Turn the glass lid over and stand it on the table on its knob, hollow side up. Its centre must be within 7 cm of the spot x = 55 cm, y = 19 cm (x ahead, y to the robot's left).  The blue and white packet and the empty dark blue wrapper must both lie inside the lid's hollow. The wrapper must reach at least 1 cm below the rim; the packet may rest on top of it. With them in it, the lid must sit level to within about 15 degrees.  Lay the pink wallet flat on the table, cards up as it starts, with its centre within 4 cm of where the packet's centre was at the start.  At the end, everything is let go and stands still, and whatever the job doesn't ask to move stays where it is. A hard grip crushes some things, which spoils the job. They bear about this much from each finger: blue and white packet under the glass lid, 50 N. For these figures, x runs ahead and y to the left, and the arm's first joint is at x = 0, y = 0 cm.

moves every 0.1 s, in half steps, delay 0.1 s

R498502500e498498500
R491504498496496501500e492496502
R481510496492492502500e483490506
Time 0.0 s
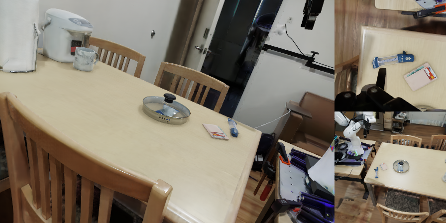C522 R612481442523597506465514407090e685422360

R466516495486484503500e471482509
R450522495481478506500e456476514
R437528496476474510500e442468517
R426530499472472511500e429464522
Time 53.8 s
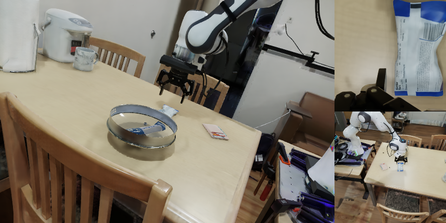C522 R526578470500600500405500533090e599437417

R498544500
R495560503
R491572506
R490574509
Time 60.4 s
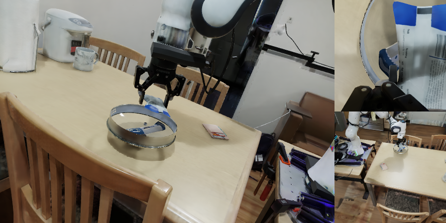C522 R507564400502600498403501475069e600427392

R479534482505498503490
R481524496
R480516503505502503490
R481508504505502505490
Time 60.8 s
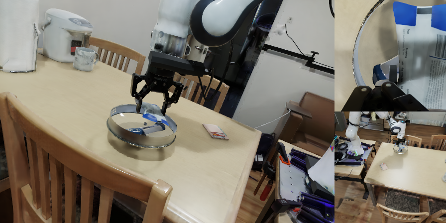C522 R507567398502600498404502473069e598428391

R479506505505504505490
R481506504505504505490
R482506504505504503490
R484506504
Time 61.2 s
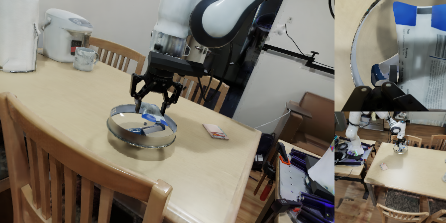C522 R506567398501600499404501474069e598428391

R488504503
R491504504
R497502503
hold
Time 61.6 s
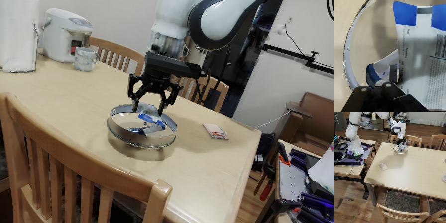C522 R504567398500600500403500475069e597429391

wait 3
R500504502
R500508502
R499522504
R497534505
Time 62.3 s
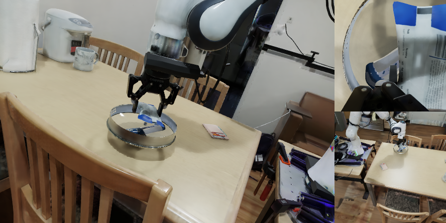C522 R504568399500600500403500475069e596430391

R497542503
R496544501
R496536499
R496528499
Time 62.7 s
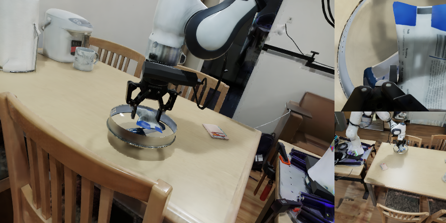C522 R504574399501600500403501475069e593432392

R496516501
R498506500
hold
hold
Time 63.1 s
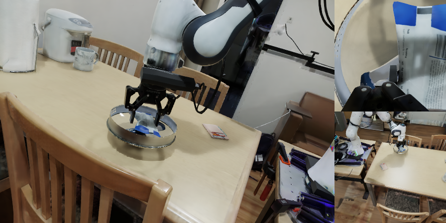C522 R504576399501600500403501475069e592433392

R498500500500500500522
R500500500500500500522
R500500500500500500522
R500500500500500500512
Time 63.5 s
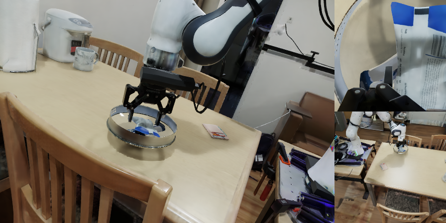C522 R504576399500600500403500475087e592433392

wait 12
R502492500
R502482500
R504458501
R507436505
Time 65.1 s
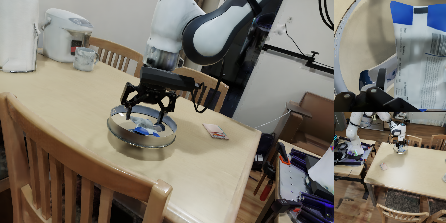C522 R503575399500600500403500475090e593432392

R531424518
R554418531
R596438554
R630458573
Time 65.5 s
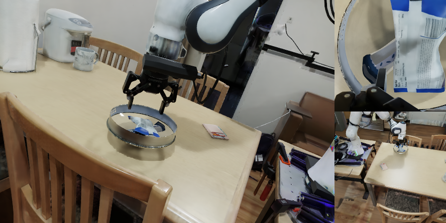C522 R507566405500600502403500476090e599427392

R657476587495498497500
R665486594
R667490591494498501500
R666490589495496503500
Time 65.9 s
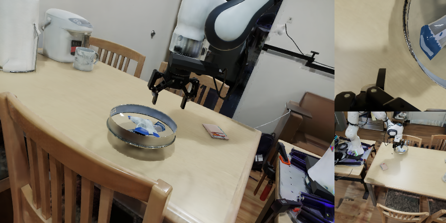C522 R525566420502600502403502476090e608422394

R663490586497496503500
R661490584497496505500
R656490583497498505500
R655490584497498505500
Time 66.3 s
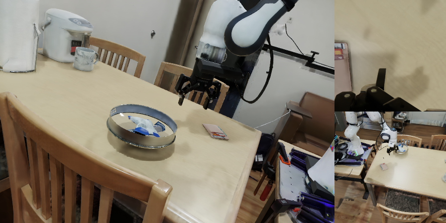C522 R547567436502600502403503476090e617418396

R645498580497498505500
R635506572497496505500
R611524557497496505500
R590540543497496505500
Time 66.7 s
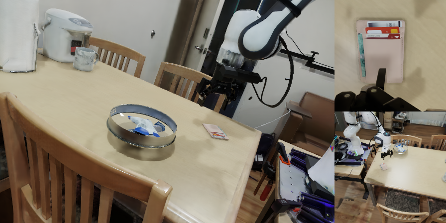C522 R567569450502600501403502477090e623417399

R566552528
R550564519
R534558513
R525548509
